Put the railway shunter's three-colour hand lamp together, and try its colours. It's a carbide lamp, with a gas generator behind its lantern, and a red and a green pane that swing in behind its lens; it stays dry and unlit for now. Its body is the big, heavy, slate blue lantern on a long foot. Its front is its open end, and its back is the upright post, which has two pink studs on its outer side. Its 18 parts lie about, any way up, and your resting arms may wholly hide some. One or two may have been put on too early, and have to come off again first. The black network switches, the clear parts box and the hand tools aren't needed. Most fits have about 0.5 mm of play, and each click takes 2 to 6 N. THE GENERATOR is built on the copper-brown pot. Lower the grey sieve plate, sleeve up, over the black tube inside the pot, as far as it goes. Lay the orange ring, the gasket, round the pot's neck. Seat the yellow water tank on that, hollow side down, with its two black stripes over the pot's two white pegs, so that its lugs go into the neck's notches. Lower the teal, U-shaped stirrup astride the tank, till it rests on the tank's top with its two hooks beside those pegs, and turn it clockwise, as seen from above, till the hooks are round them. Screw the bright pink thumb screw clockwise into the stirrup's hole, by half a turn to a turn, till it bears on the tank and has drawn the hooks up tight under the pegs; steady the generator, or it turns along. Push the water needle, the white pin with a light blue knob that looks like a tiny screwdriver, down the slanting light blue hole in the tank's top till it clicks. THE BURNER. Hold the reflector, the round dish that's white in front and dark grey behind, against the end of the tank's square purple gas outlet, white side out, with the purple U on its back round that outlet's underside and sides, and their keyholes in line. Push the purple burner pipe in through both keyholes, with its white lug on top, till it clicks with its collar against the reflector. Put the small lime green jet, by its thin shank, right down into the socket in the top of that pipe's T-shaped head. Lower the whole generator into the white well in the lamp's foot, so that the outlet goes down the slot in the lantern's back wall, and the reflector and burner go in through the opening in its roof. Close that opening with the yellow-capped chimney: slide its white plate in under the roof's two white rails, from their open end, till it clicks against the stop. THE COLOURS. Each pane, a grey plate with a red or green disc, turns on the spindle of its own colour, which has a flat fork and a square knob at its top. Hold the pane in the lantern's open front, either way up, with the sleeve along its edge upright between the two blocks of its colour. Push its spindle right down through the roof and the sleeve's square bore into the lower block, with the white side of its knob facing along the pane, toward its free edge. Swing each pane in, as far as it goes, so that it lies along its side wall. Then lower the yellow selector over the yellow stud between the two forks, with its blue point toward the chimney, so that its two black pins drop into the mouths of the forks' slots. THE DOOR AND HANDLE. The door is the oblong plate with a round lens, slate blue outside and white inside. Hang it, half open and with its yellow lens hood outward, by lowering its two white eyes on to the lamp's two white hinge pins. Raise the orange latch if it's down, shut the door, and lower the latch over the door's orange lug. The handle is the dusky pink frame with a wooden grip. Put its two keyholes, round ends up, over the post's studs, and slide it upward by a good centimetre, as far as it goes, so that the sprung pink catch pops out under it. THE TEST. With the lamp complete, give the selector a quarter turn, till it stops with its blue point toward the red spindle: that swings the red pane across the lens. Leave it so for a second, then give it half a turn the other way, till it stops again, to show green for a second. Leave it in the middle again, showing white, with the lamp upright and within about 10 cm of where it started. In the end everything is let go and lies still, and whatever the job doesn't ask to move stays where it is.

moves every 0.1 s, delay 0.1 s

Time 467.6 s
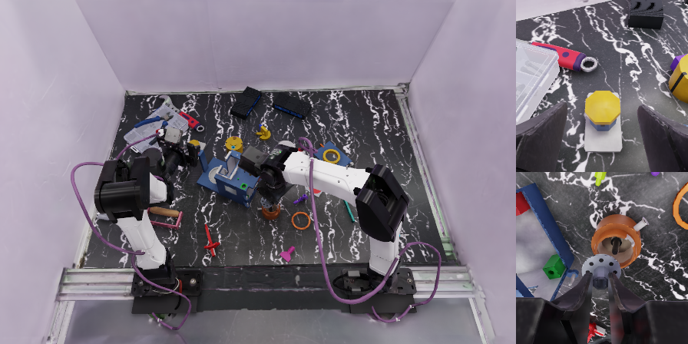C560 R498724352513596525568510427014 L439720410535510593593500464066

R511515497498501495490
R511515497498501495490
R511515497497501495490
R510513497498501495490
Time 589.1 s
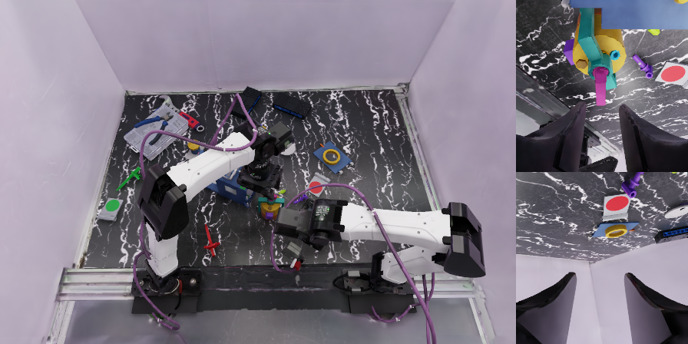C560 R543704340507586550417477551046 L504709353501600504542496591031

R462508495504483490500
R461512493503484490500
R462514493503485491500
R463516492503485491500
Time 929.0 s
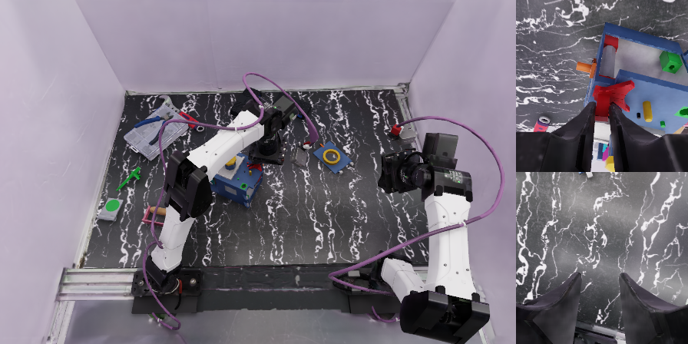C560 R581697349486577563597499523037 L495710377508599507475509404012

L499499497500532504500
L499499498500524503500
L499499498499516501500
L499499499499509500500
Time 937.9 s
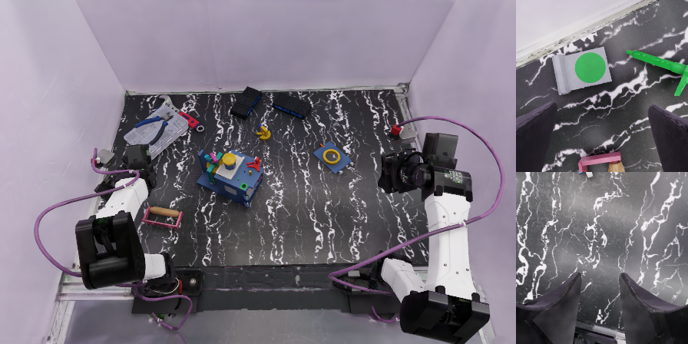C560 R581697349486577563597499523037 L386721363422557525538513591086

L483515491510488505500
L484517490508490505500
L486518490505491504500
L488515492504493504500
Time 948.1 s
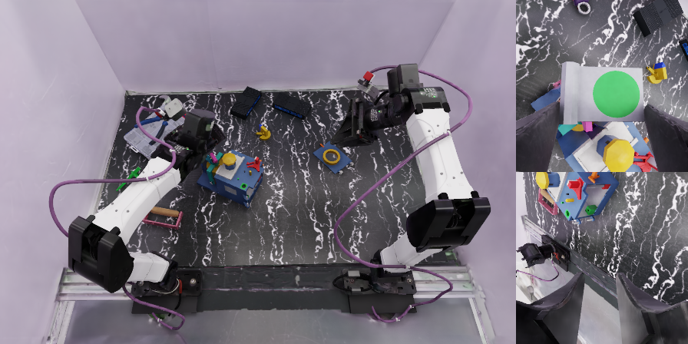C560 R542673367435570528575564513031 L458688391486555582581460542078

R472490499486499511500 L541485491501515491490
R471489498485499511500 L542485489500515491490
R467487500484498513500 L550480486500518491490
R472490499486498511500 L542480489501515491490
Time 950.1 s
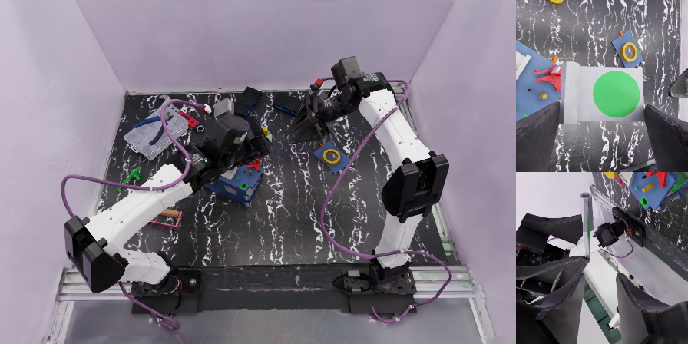C560 R512668370417556497555581481031 L496674372534553577583444502078

R489501495494499504500 L517500492500507494490
R491501496495499503500 L515502494500507495490
R493500496495499503500 L514502496500506495490
R494497496496498503500 L513501497500505496490
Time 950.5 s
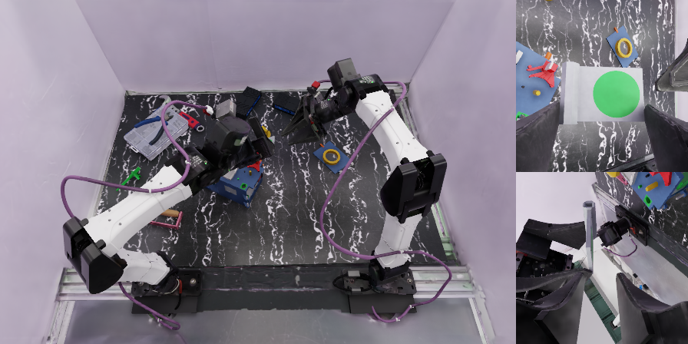C560 R510669370417555495555581479031 L498673370537553577582443500078

R495498496497498503500 L512500497500505496490
R495498496497498502500 L512500497500505496490
R496498496497498502500 L511500497500505496490
R497499497497499501500 L510501498500504496490
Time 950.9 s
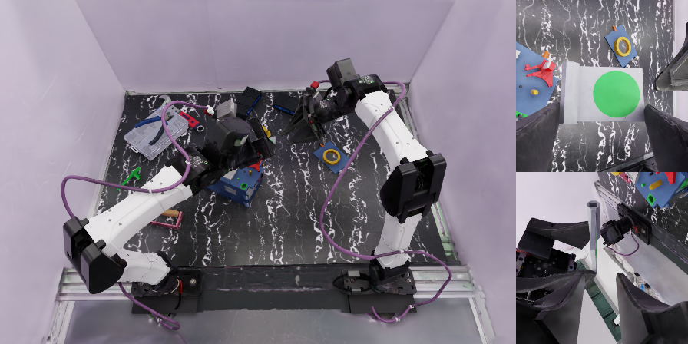C560 R509668369416554495554582479031 L499673370538553576582442499078

R499499498 L508502498500503497490
R500498499 L505501499
R501498499 L502499500
R501498499
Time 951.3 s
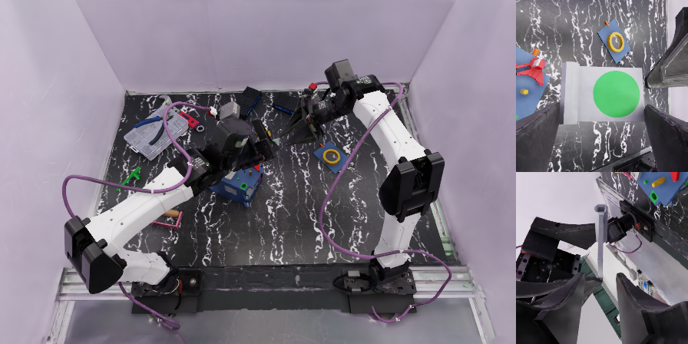C560 R509669369415553492553582477031 L501674369542551575579439496078

hold
hold
hold
hold
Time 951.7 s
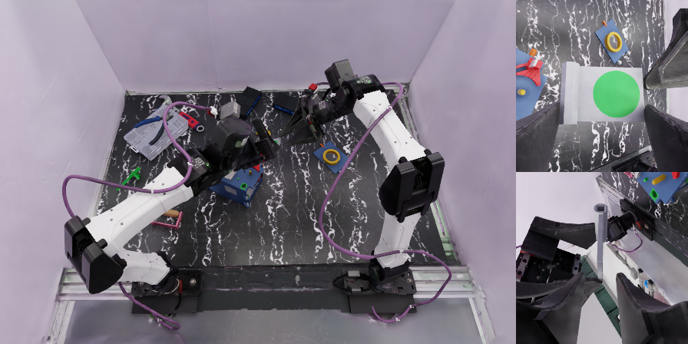C560 R509668368415553492553581477031 L502673369543551575579439496078

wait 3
R495503500
R491506500
R486508499501501499500
R484511500
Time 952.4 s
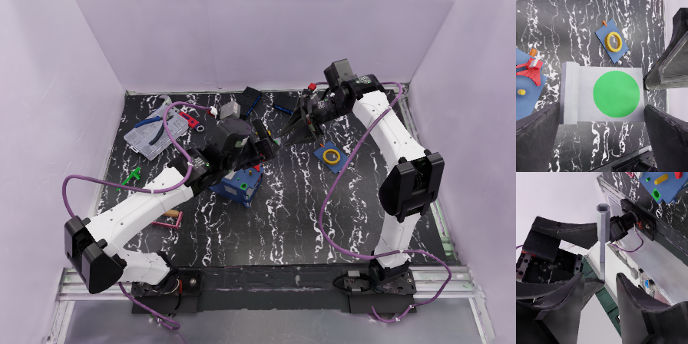C560 R507668368415552492553582477031 L502673369543551575579439496078

R489511500
R491510502502502498500
R493509503503503498500
R492510502503503498500
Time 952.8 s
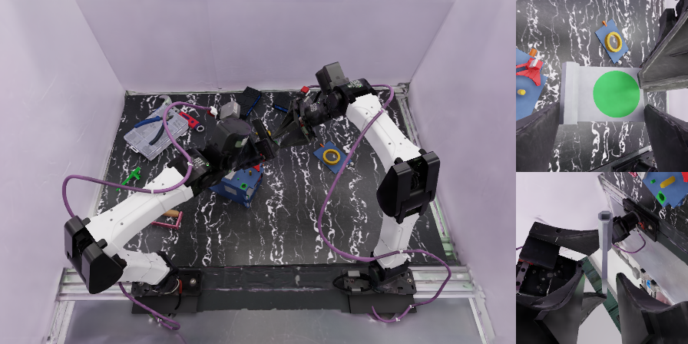C560 R504670368415552490553582476031 L502673369543551575579439496078

R494508501503502498500
R495506501503502499500
R495504501504502499500
R494506501504502499500
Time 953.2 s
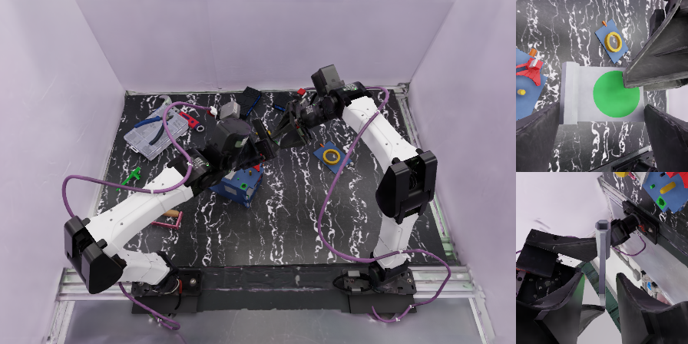C560 R501672368415552491553581475031 L502673369543551575579439496078

R494506499503502498500
R496504500504502498500
R499503500504502498500
R501502501504502499500
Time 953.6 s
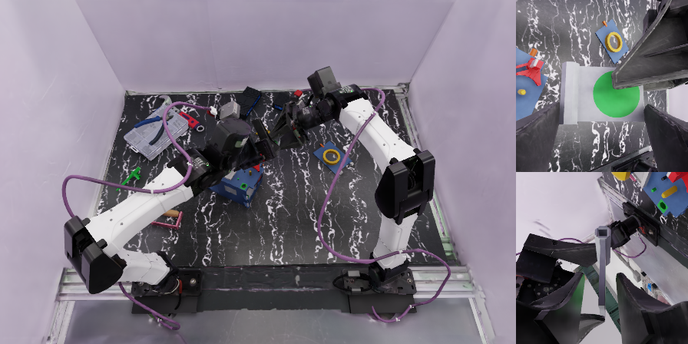C560 R499673368415552490553581475031 L502673369543551575579439496078

R501502500503502499500
R502502500503502499500
R502501500503502498500
R502500500503501499500
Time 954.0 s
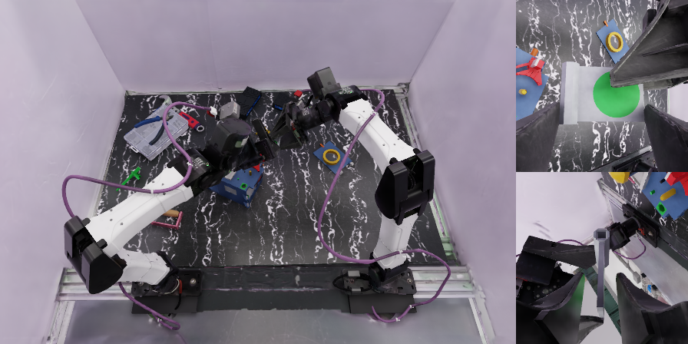C560 R499674368415552491553581475031 L501674369543551575579439496078

R501498500503501499500
hold
hold
hold
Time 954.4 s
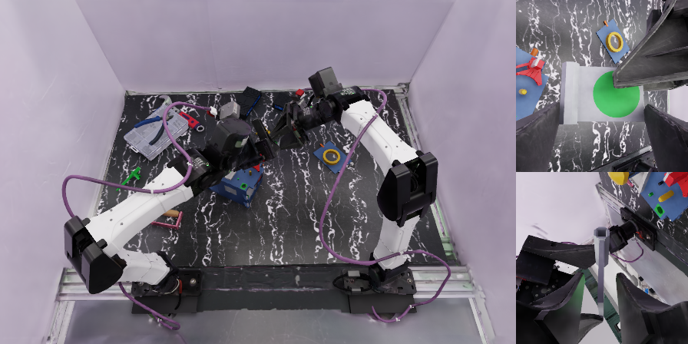C560 R499673368416553494553581477031 L501674369543551575579439496078

hold
hold
hold
R500501500499500500469
R500501500499500500469
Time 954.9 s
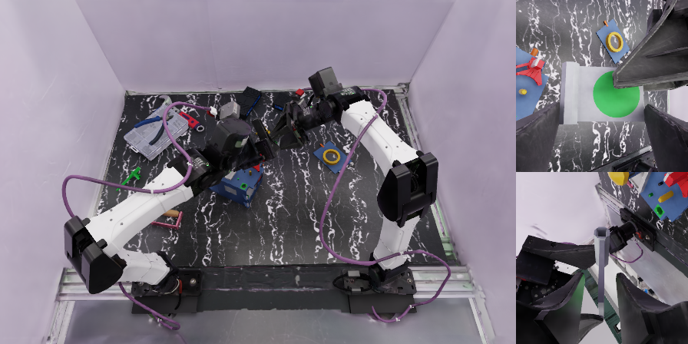C560 R499673368416554494553581477025 L501674369543551575579439496078

R500501500499500500480
hold
hold
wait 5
L501500500500501500514
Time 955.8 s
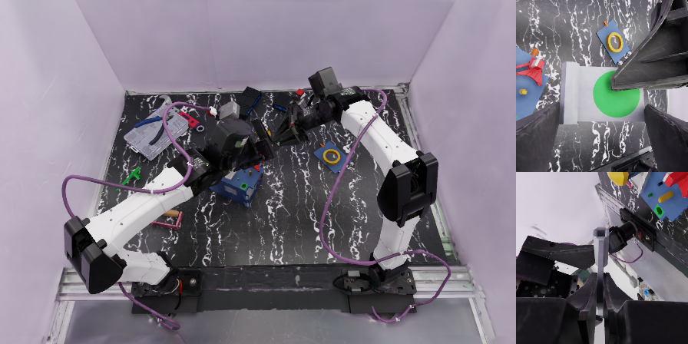C560 R499673368416554494554581477004 L501674369543551575579439497078

L501500500500501500510
L501500500500501500509
hold
hold
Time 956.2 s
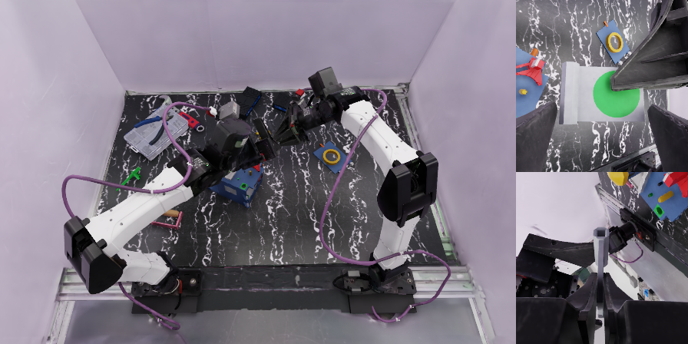C560 R499673368416554494554581477004 L501674369543551575579439497086

hold
hold
L497496494
L493493490
L490491486
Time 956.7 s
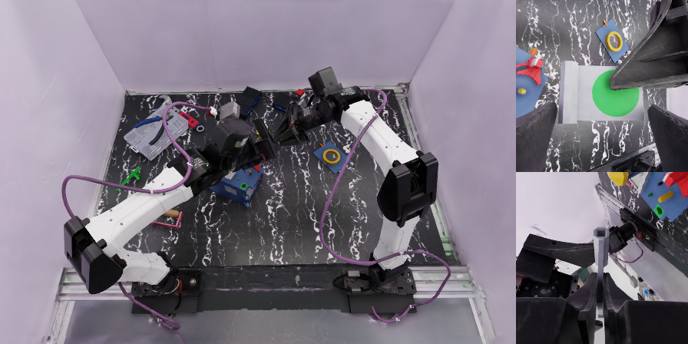C560 R499673368416554494554581477004 L501673369543551574579439496086

L490492488
L490493484
L489493480
L491496483498499502500
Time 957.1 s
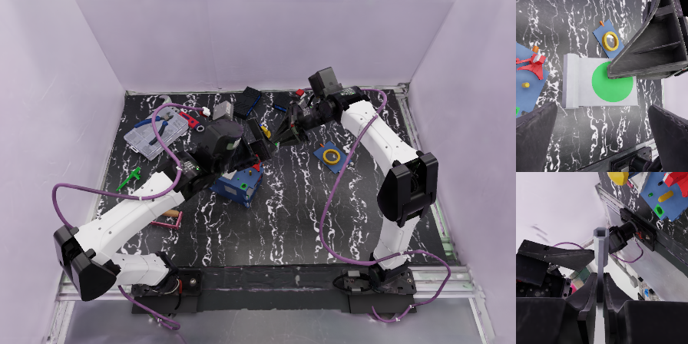C560 R499673368416554494554581477005 L499669366544549575578438495086

L492496490
L495498497499497501500
L497500500499497501500
L498499501499497501500
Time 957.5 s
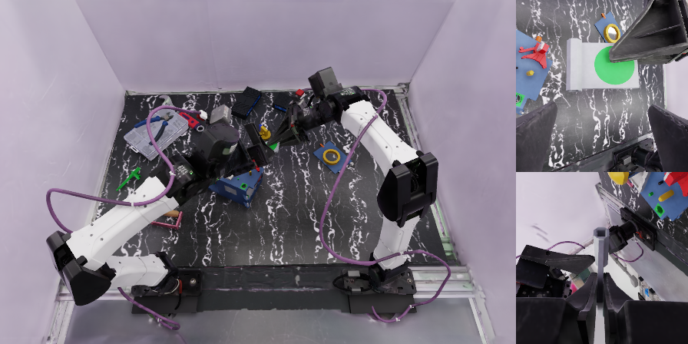C560 R499673368416554494553581477005 L497669362545550574579439494086

L499498501500497501500
L499497501
L500497502
L500498502
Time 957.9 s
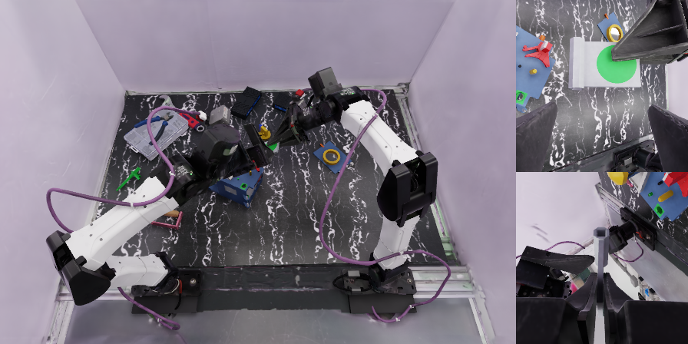C560 R499674368416554494554581477005 L496669362543551575579439496086

hold
hold
hold
hold
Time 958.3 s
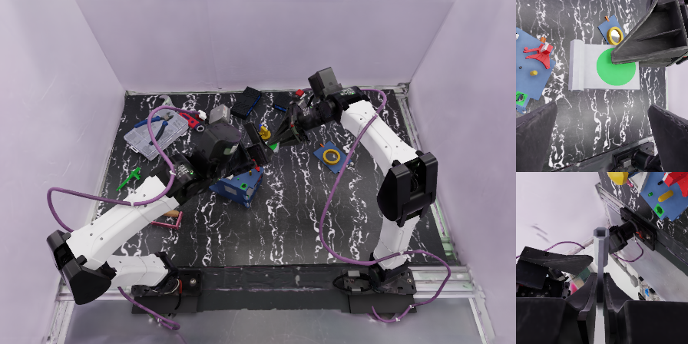C560 R499674368416554494554581477005 L496668362542551575580439497086

hold
hold
R506493503503501499496 L495493497500500502460
R513486505506502498496 L490485495501499505460
R526482506512503496496 L479487502501497512461
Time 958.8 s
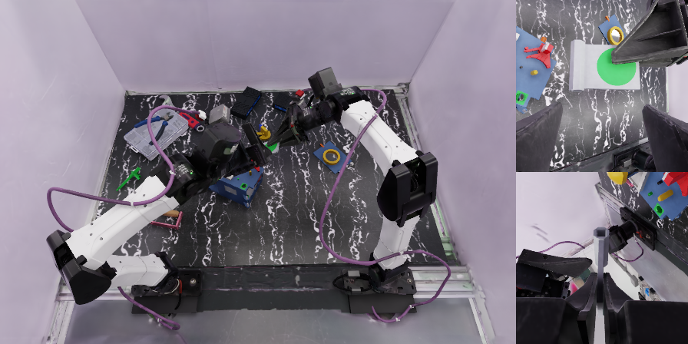C560 R499674368416554493554581477005 L496668362542551575580440497076

R538478508520504494496 L471495511502496519488
R535482507520504494496 L473508511501496519493
R540481504524504492496 L469520517499496524500
R542482500526503491496 L465524520499497526500
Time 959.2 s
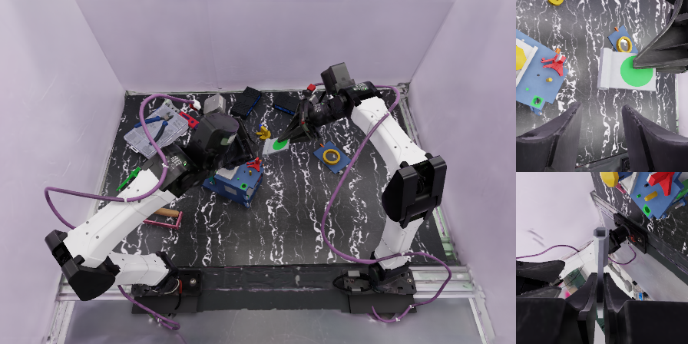C560 R507671370418557500556581480005 L491663364534553578585448498037

R535488500522502491496 L471517518500498521500
R541494499522503489496 L469518520500498523500
R544500499522503487496 L467518520499499524500
R537503499518503488496 L472514518499499520500
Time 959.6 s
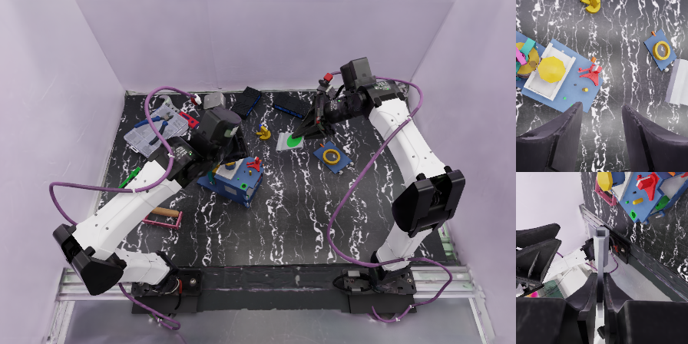C560 R516668369421560512560580494005 L484669370521559578594465502037

R541502499520503487496 L467518520498499522500
R542501497521503485496 L466519519497500523500
R537503497518502487496 L470515516498500520500
R542503496519503485496 L466517518497499521500
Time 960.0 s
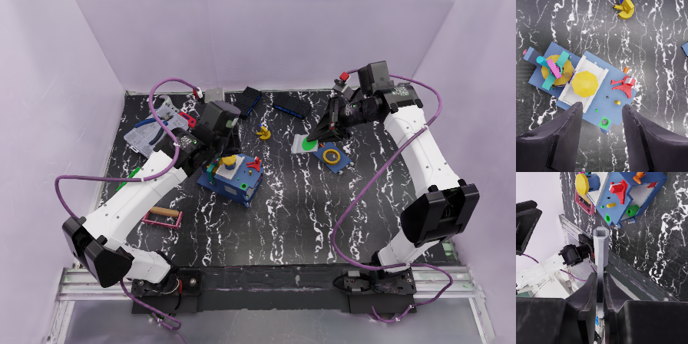C560 R526670368427565523567574503005 L476674376508564577598483504037

R544504495520502483496 L464519518495500523500
R539506496517502484496 L467516516496500520500
R542506494518502483496 L463519517494500521500
R543508493518501482496 L462519515493501522500
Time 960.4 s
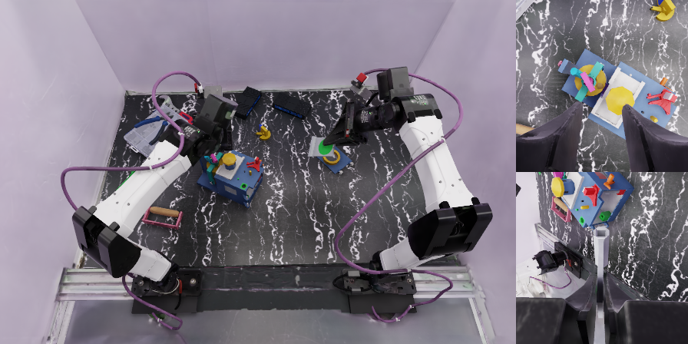C560 R536672366435568533574566511005 L468680382495567574600500506037

R540509494516502483496 L465517513494501520500
R542509493516502481496 L461520513492501521500
R543509492517501480496 L460520513491501521500
R540510493515501481496 L463518511491501519500
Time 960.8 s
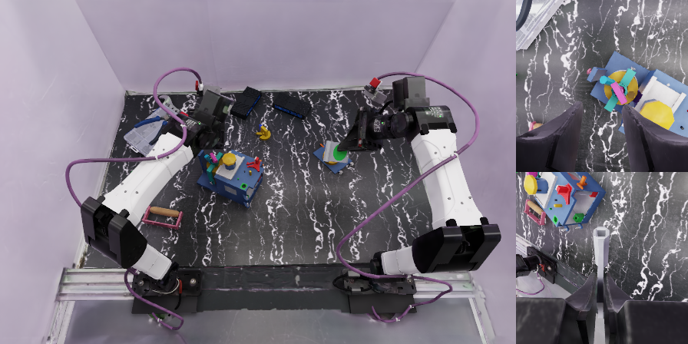C560 R546676363444571542582555517005 L458685387484569570598517506037

R543511492515501479496 L460521511490501520500
R543512491514501478496 L459521509489502520500
R540512492513501479496 L461518508490502518500
R542513490512502478496 L458520507488501518500
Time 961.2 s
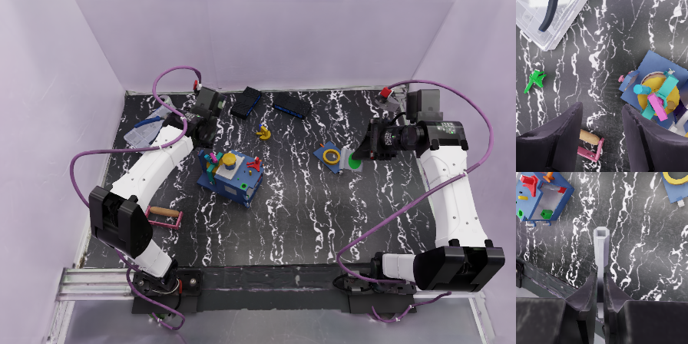C560 R557680359454574550589541521005 L448692391472572564594533503037

R543514489513501477496 L457523506487502519500
R541515491511501478496 L461522505487502517500
R542517490511501477496 L458523504486502517500
R543519491511501476496 L457524503486502517500
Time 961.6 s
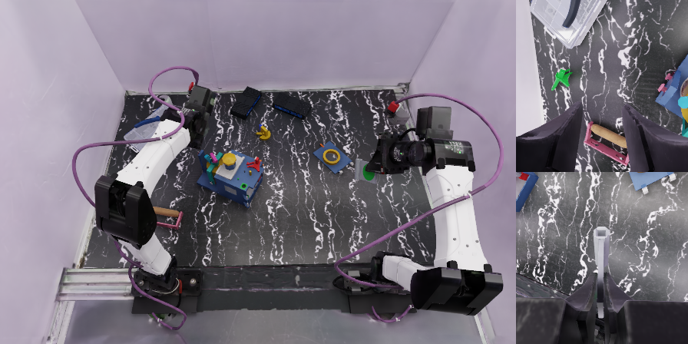C560 R566686353466577555594525522005 L437698393462574556588547499037

R541520491510501477496 L459523502486502516500
R535518495509501480496 L457525500485502516500
R528515500509501483496 L456528498483503515500
R524514503508501485496 L458528496484503514500
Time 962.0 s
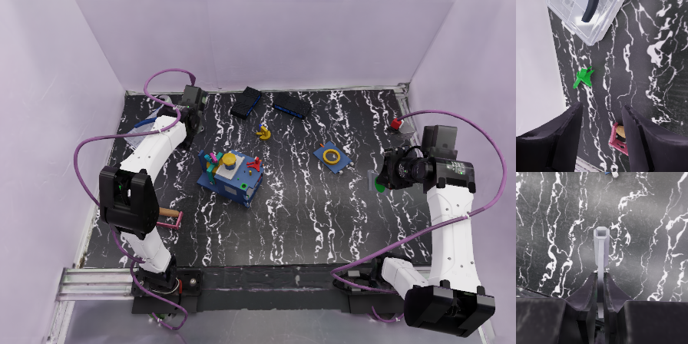C560 R575694348477578558597511523005 L426703395453574547582557492037

R520509505507501488496 L456530494482503514500
R517501508506501490496 L456530492482503514500
R514496510506502492496 L458529492482503513500
R513496509505502493496 L458531489482503512500
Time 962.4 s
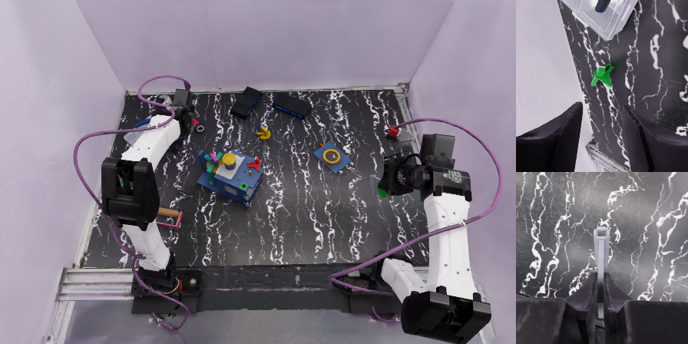C560 R577698347481578559597505524005 L414711394446575537575563483037

R512496508505502493496 L462529489483503510500
R512497507505502494496 L467526488484503509500
R510497506504502495496 L471523489486502507500
R507498504503501496496 L476520489488502506500
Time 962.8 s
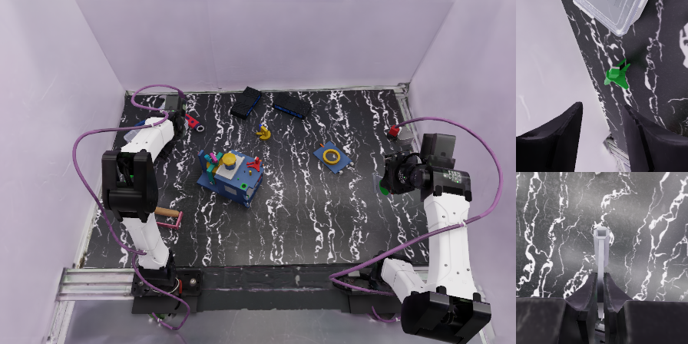C560 R579698348483578561597502524005 L404717393441575529571566474037

R504499502 L480518489490502505500
L484517489491501505500
L486516489492501504500
L487516490493501504500
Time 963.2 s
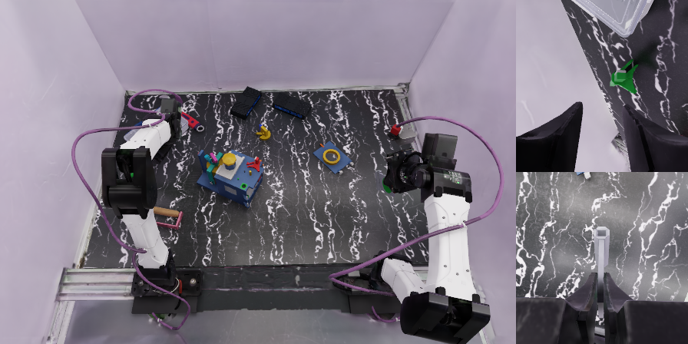C560 R581697350487576563597497523005 L399721392438575525568566468037

L487516489493500503500
L487515488493500503500
L488515489493500503500
L491513489494500503500
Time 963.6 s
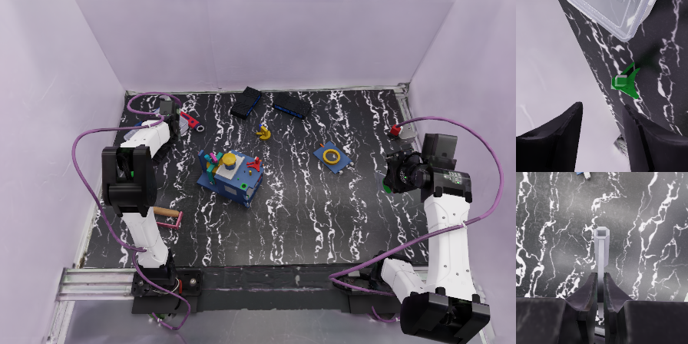C560 R581697350487576563597497523005 L397723392438575523567566467037

L492511489494500503500
L493509489495500503500
L494508488495500502500
L494509488495500502500
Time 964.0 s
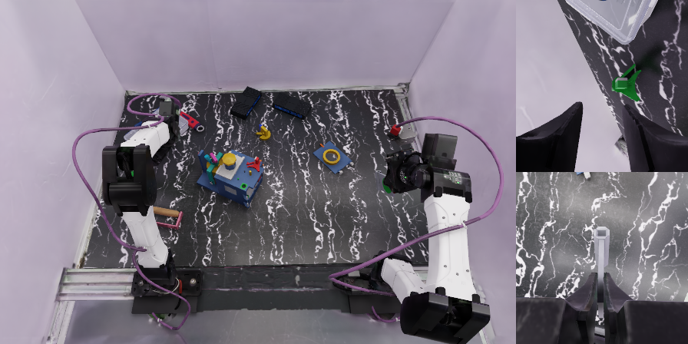C560 R581697350487576563597497523005 L396724392437574523567567466037

L494508488494500502500
L494506490495500502500
L496503494497500501500
L498502496
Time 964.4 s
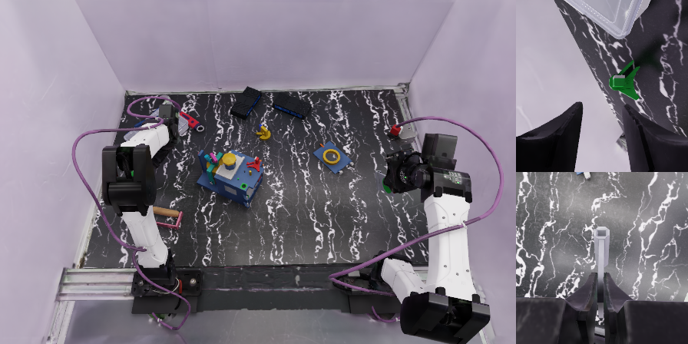C560 R581697350487576563597497523005 L395726390436574520566566464037

L500501498
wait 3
L498506500
L495513500500501500500
L495513500
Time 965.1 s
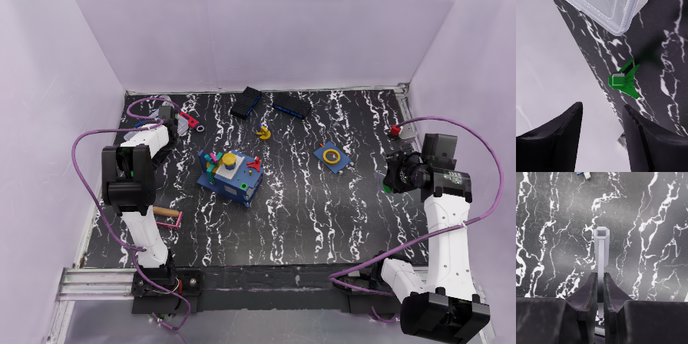C560 R581697350487576563597497523005 L394727389436574520565566463037

L495515502
L496513505
L497512506
L498510504
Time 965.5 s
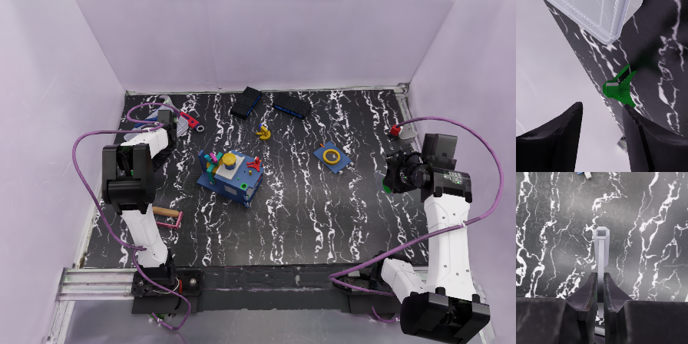C560 R581697350487576563597498523005 L393731388436574519565566462037

L498509504
L499509504
L498510504
L498512503
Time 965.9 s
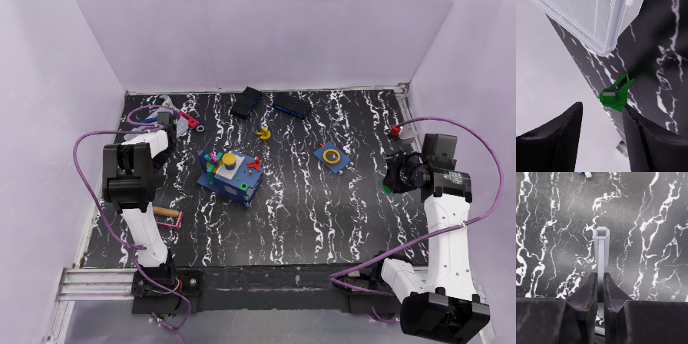C560 R581697349487576563597498523005 L392733389436574519565566462037

L498510503
L499507503
L500504503
L501503503
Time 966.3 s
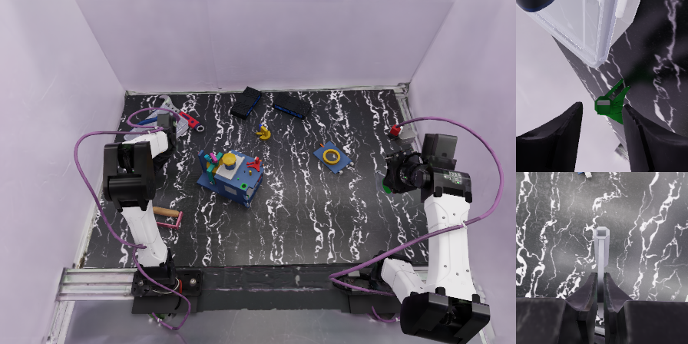C560 R581697349487576563597498523005 L391735389435574519564566462037

L501502502
L501502502
L501502501
L501502501
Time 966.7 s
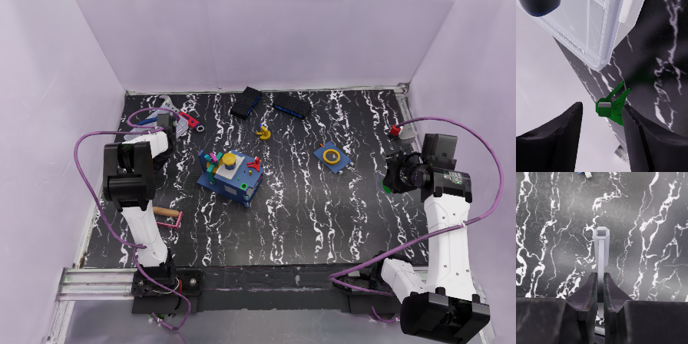C560 R581697349487576563597498523005 L391735389435574520564567462037

L501502500
L501502500
L501502500
hold
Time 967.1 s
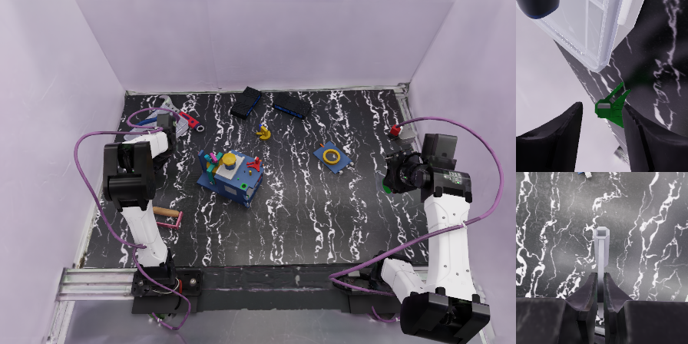C560 R581697349487576563597498523005 L391736390436574520565566462037

hold
L500500500500501500464
L500500500500501500464
L500499500500501500476
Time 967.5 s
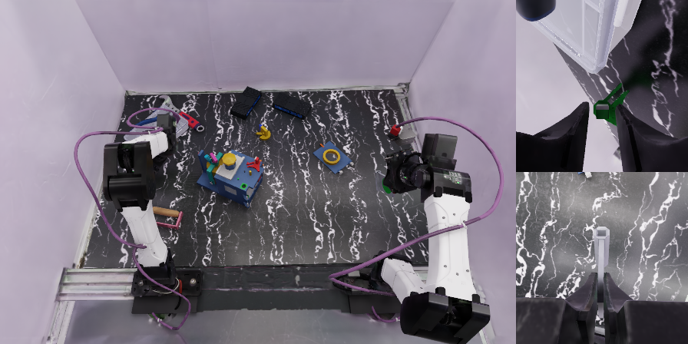C560 R581697349487576563597498523005 L391736390436574520565566462018

L500499500500500500490
L501499500501500500490
L501499500501500500490
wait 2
L500491500
L499483499500499500490
L499475499
L499468499
L499468502
